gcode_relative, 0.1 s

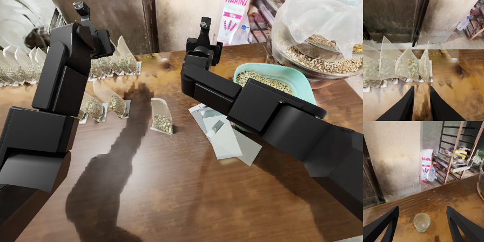R 744 -70 154, 93 -29 -21, -29 -96 4, 69. L 710 268 157, 72 -12 -69, 4 -98 21, 22. Base. Camera 218 26 517, 50 -1 -87, -1 -100 1

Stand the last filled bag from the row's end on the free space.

T1 G91 G1 X0.0 Y0.0 Z0.0 A0.0 B0.0 C0.0 S70.3
T2 G91 G1 X0.0 Y-0.5 Z-0.2 A0.0 B0.0 C0.0 S21.6
